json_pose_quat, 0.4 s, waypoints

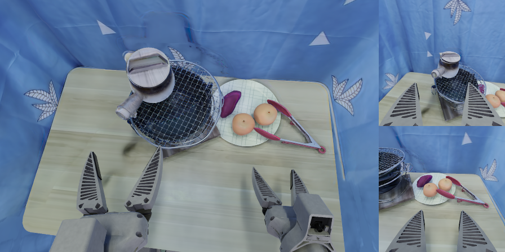R 508 -262 125, 73 3 -68, 3 -100 0, 91. L 500 74 302, 88 16 -44, 17 -98 0, 119. Base. Camera 453 -71 679, 29 7 -95, 10 -99 -5
{"right": {"position": [0.508, -0.262, 0.125], "rotation": [0.009, -0.918, -0.014, -0.397], "gripper": 0.091}, "left": {"position": [0.500, 0.074, 0.302], "rotation": [0.046, -0.845, -0.074, -0.527], "gripper": 0.119}, "base": [0.000, 0.000, 0.000]}

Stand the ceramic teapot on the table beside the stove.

{"right": {"rotation": [0.009, -0.917, -0.015, -0.398]}, "left": {"rotation": [0.047, -0.845, -0.074, -0.528]}, "base": [0.020, -0.002, 0.000]}
